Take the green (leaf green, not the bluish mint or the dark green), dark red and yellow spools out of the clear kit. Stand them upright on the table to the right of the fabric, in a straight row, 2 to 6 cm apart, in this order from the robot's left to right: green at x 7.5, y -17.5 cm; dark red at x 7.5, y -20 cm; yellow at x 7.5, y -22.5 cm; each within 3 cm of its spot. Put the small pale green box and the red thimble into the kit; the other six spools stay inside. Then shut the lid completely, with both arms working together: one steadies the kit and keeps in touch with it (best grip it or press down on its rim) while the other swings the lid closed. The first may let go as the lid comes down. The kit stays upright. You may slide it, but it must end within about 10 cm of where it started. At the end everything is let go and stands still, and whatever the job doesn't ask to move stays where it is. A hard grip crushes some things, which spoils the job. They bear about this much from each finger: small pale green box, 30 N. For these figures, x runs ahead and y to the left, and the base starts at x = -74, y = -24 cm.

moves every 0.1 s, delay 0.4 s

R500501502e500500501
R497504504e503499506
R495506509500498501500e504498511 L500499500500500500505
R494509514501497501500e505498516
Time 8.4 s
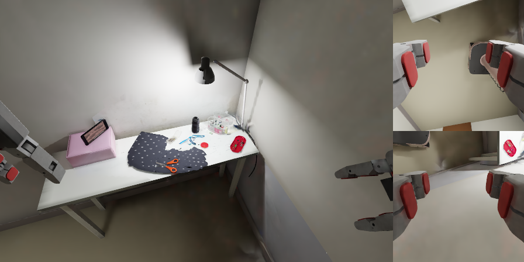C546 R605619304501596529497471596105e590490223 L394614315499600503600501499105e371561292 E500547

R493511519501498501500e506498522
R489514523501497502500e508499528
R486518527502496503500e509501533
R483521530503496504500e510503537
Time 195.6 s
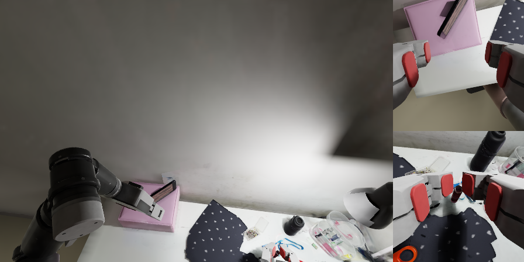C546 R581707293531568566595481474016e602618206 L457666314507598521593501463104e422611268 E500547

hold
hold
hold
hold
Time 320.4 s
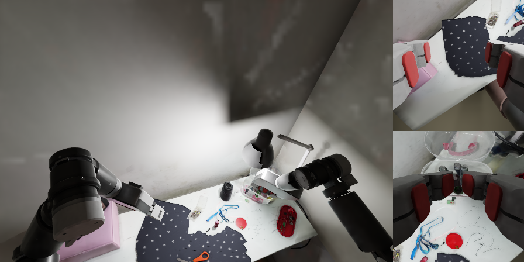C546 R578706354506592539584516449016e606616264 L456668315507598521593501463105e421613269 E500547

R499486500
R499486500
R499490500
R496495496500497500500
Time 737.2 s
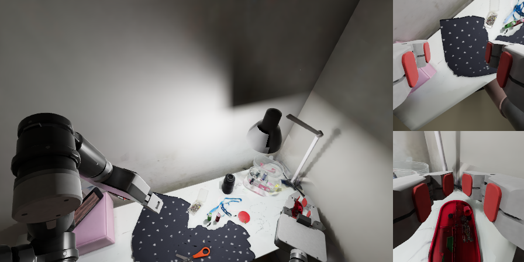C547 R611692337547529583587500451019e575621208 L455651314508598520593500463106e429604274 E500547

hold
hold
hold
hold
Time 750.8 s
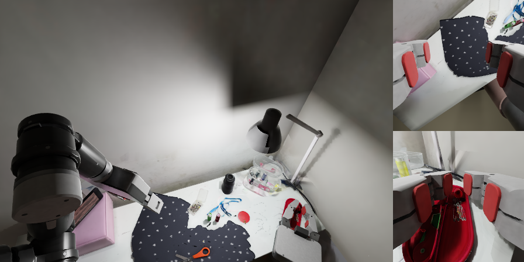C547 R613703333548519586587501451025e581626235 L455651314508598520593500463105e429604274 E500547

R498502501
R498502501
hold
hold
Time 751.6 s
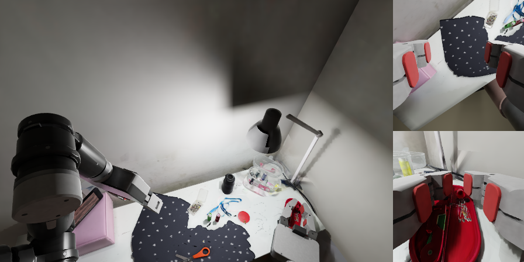C547 R611703334548519586587501451025e580626237 L455651314508598520593500463105e429604274 E500547

hold
hold
hold
hold
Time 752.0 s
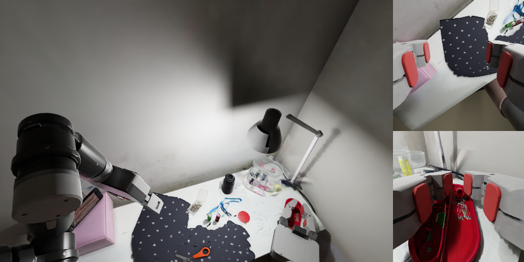C547 R611703334548520586587501451025e579626237 L455651314508598520593500463105e429604274 E500547

hold
hold
hold
hold
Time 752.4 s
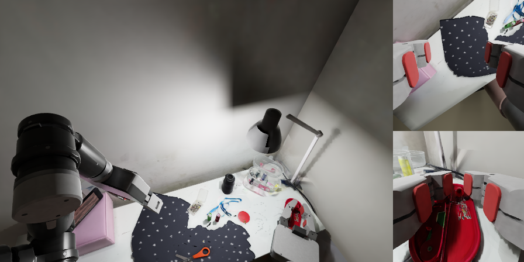C546 R611704334548520586587501451025e579626237 L455651314508598520593500463105e429604274 E500547

hold
hold
hold
hold
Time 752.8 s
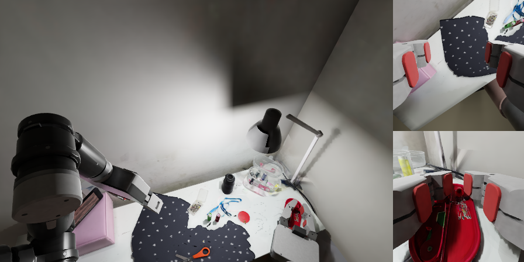C546 R611704334548520586587501451025e579626237 L455651314508598520593500463105e429604274 E500547

hold
hold
hold
hold
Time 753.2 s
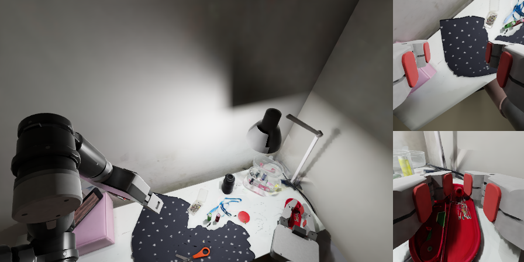C546 R611704334548520586587501451025e579626237 L455651314508598520593500463105e429604274 E500547

hold
hold
hold
hold
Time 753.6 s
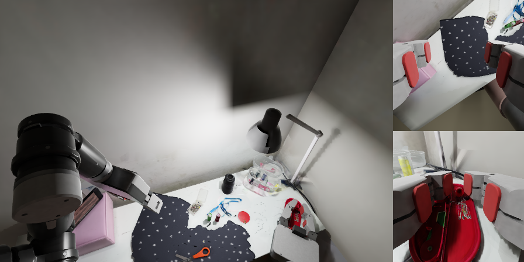C546 R611704334548520586587501451025e579626237 L455651314508598520593500463105e429604274 E500547

hold
hold
hold
hold
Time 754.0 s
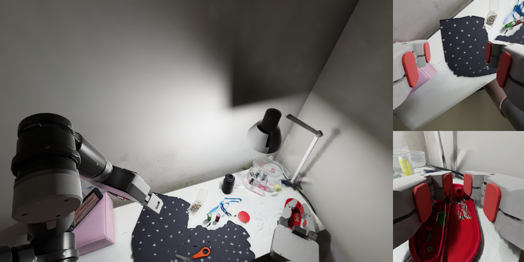C547 R611704334548520586587501451025e579626237 L455651314508598520593500463106e429604274 E500547

hold
hold
hold
hold
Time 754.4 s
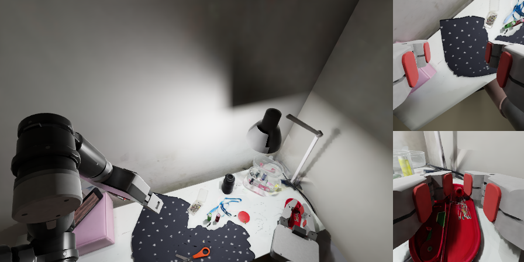C547 R611704334548520586587501451025e579626237 L455651314508598520593500463105e429604274 E500547

hold
hold
hold
hold
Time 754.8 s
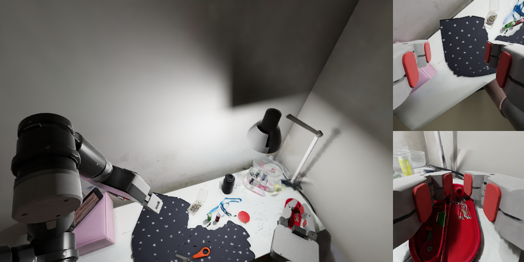C547 R611704334548520586587501451025e579626237 L455651314508598520593500463105e429604274 E500547

hold
hold
hold
hold
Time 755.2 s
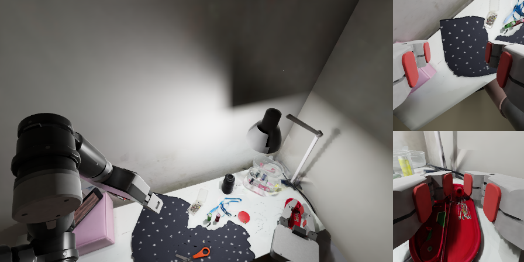C547 R611704334548520586587501451025e579626237 L455651314508598520593500463106e429604274 E500547

hold
hold
hold
hold
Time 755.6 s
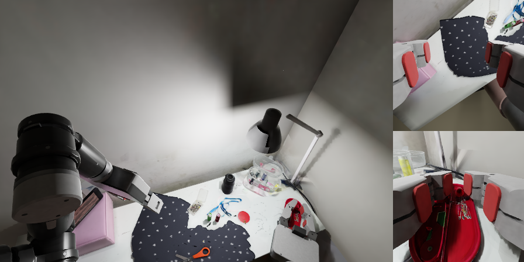C547 R611704334548520586587501451025e579626237 L455651314508598520593500463105e429604274 E500547

hold
hold
hold
hold
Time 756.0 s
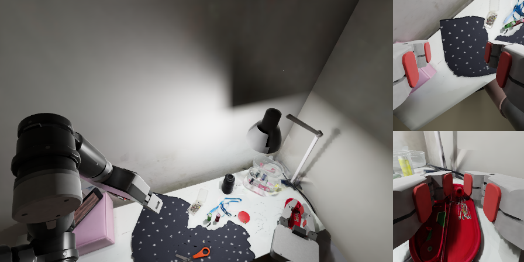C547 R611704334548520586587501451025e579626237 L455651314508598520593500463105e429604274 E500547

hold
hold
hold
hold
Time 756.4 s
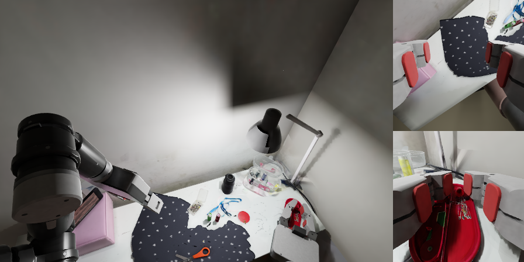C547 R611704334548520586587501451025e579626237 L455651314508598520593500463105e429604274 E500547

hold
hold
hold
hold
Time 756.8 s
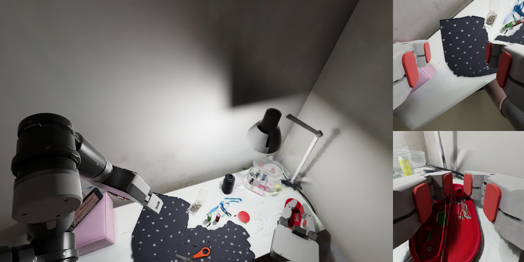C547 R611704334548520586587501451025e579626237 L455651314508598520593500463104e429604274 E500547

hold
hold
hold
R499501500
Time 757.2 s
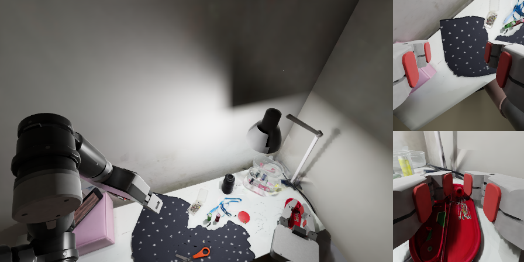C547 R611704334548520586587501451025e579626237 L455651314508598520593500463105e429604274 E500547

R498501499
R499501499
R498502499
hold
